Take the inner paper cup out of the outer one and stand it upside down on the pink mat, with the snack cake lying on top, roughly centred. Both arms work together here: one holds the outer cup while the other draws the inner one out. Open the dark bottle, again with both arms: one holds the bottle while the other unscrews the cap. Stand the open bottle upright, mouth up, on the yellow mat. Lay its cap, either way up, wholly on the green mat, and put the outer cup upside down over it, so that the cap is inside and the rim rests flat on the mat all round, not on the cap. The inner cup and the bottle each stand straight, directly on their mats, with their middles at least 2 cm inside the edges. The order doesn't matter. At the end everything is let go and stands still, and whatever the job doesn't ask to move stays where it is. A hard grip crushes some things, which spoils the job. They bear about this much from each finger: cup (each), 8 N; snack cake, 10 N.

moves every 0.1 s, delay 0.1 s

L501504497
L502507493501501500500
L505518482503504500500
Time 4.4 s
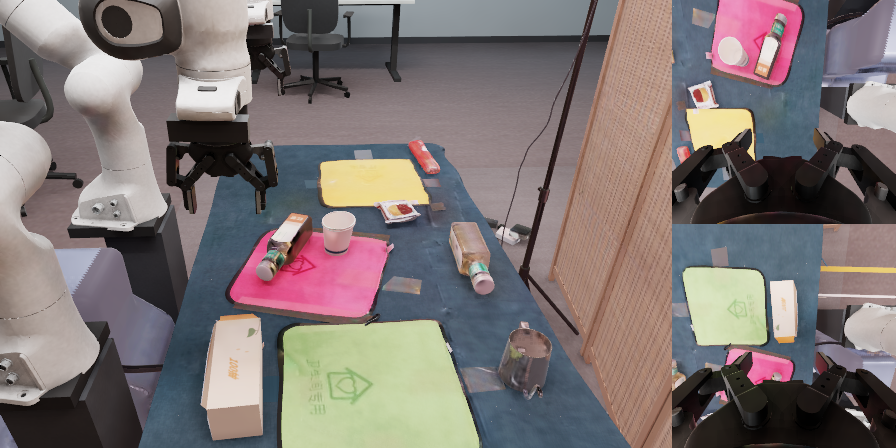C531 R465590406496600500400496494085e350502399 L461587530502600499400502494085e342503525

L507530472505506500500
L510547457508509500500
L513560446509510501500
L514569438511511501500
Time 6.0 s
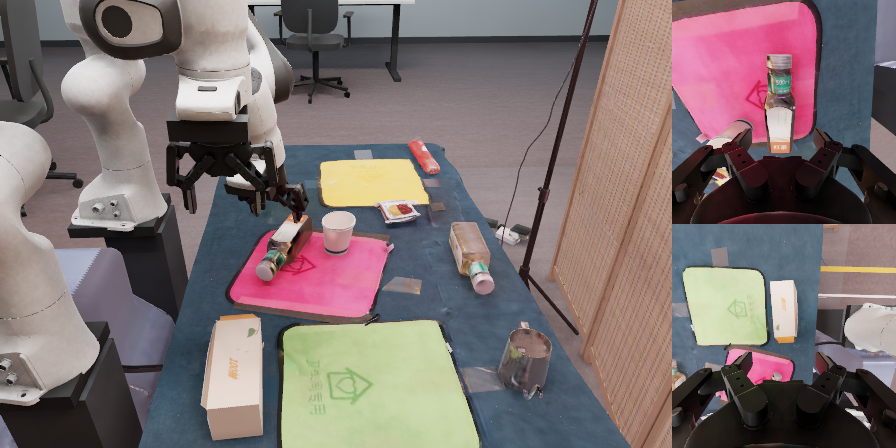C531 R465590406496600500400496494085e350502399 L473637481509595528405500531085e399497516

L503503501
L502503501
L501504500
L501504499
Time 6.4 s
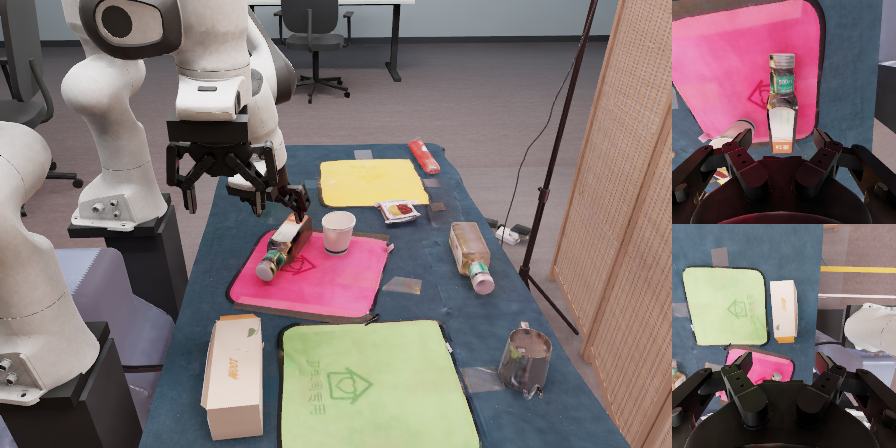C531 R465590406496600500400496494085e350502399 L474637481511595529405501531085e400497516

L500504499
L500503499
hold
hold
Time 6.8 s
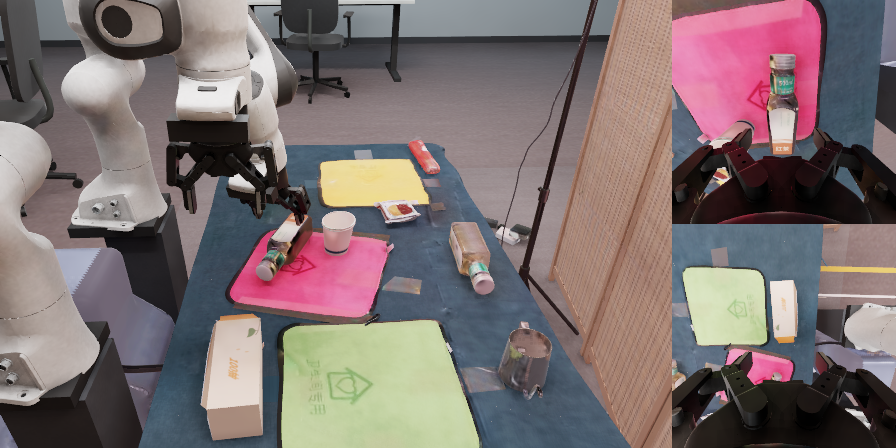C531 R465590406496600500400496494085e350502399 L474638481510595529405501531085e401498516

hold
hold
hold
hold
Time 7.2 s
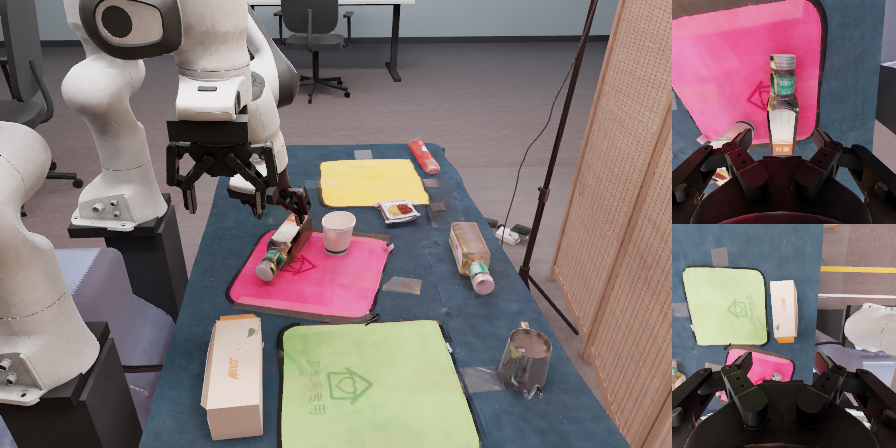C531 R465590406496600500400496494085e350502399 L474638480510595529405500531085e402498516

L500501501
L500503502
L501509503
L501515505
L502525507
L503534509
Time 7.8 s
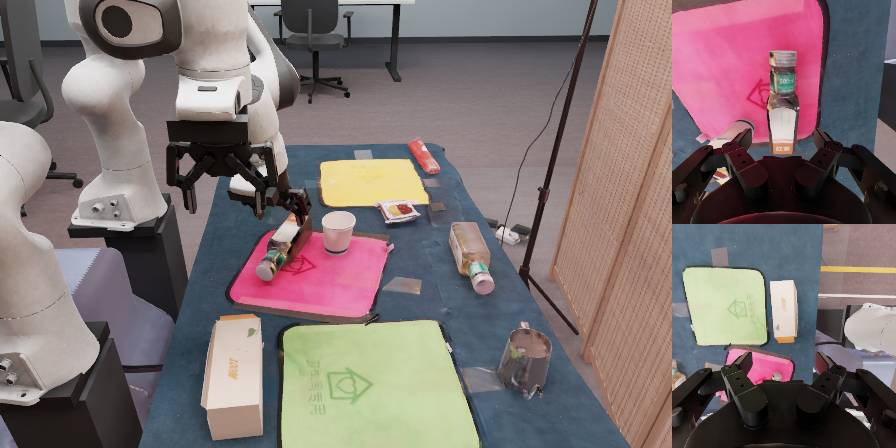C531 R465590406496600500400496494085e350502399 L475640482511595531405501532085e404499516

L504540509
L504543509497500502500
L504539507497500502500
L505534504497500502500
